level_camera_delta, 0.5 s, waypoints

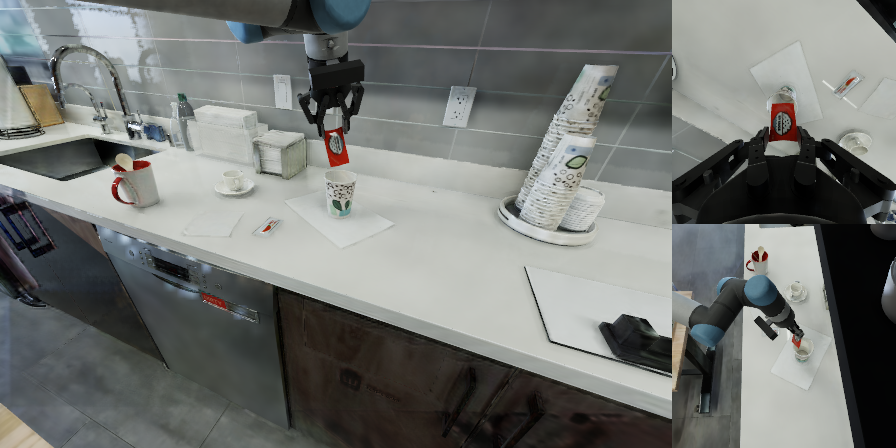R 0 141 629, 10 93 36, -96 18 -21, 43. Camera 385, 2 53 85, 100 -3 0

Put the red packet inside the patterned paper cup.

R508515520504505506460
